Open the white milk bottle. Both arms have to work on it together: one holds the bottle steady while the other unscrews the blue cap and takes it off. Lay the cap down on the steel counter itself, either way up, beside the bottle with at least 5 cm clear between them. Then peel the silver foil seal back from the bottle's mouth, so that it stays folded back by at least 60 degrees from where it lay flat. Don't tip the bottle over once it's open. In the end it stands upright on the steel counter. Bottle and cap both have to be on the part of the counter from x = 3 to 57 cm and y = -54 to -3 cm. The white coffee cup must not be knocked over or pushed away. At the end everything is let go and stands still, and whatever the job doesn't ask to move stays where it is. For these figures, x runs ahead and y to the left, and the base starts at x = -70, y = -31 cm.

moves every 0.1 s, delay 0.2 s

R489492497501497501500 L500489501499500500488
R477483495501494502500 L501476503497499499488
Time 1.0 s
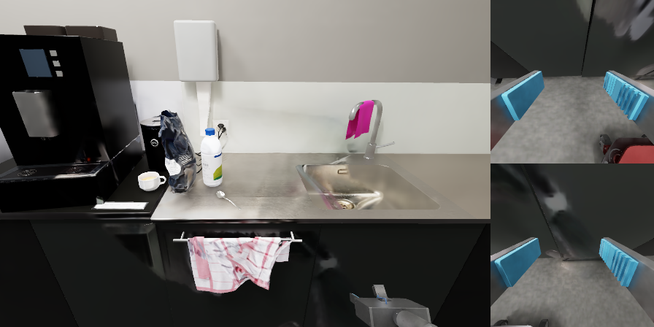C524 R596670370501565576600500498074e601633249 L406690351499569572600504498075e401636232 E500524

R473482495501493503500e516497501 L501472504497499499500
R474482495502493503500e521495501 L501472504497500499500
R476482494502493502500 L501472504497500499500
R475482495501493502500 L501472505497500499500
R474481495502493502500e515494506 L501472504497500499500
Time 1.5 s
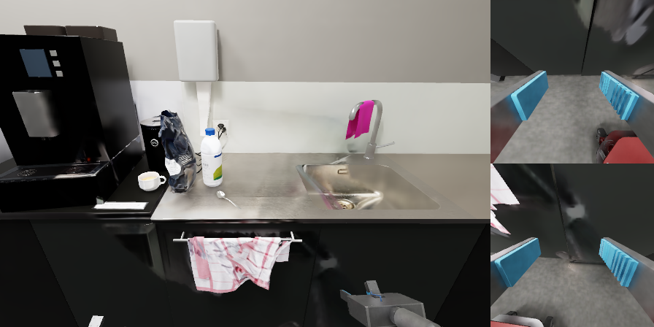C524 R584661368490562578599503510074e607632248 L406679352498573568600503499064e399636238 E500524

R474481495502494503500e520493506 L501471504497499499500
R475482494502493502500 L501472504497499499500
R475481495502493502500 L502472505498500499500
R474481495502494502500 L502472504497500500500
R474481495502493502500e515491511 L502471504497500500500
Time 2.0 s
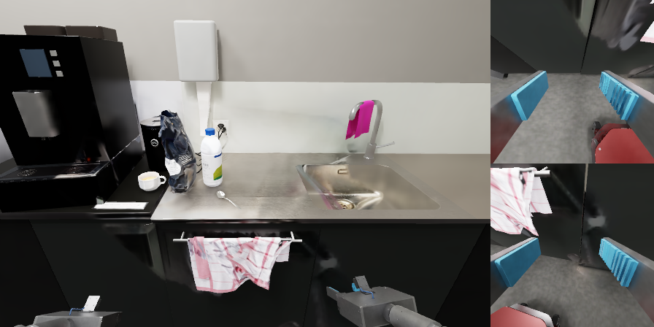C524 R572652364479559578597506522074e612630249 L405666353498577564600502500064e397634247 E500524

R475481494502493502500e520488513 L502471504497500499500
R477481495502494502500 L501472504497500499500
R475481495503494503500 L501471505498500499500
R475481495503493503500 L502472504497499499500
R474480494502493502500e507492514 L502472504497500499500
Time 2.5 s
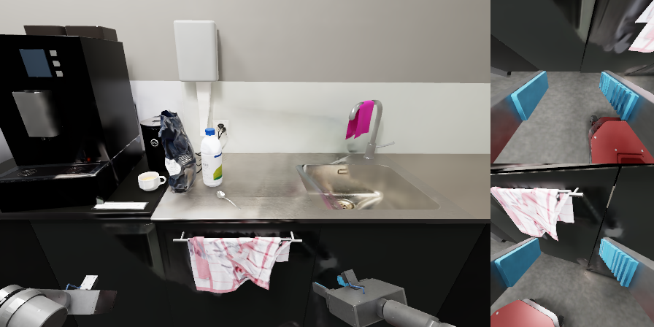C524 R559642361468555577594508534074e617627254 L406651354498581559600502501064e397630261 E500524

R474480494502494502500e508490515 L502471504498500499500
R475481495503494502500 L502471504497499500500e510483528
R475480495503493503500 L502471505497500500500e511480528
R474481495503493503500 L502471504497500499500
R474480495503494502500 L502471504497500499500
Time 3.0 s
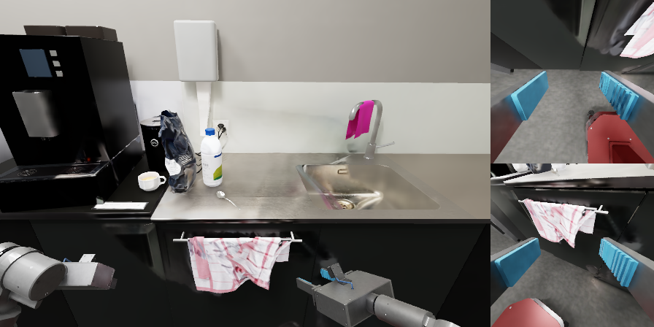C524 R544631357455549574588510547074e618624260 L406635356498585553600501502064e400620278 E500524

R474480494503494502500e500492515 L502471504498500499500
R475480494503494503500e502491515 L502471504498500499500
R475481495503493502500 L502471504497500500500
R474480495503493502500 L502471505497500500500
R474479494503494503500 L502471505497500499500
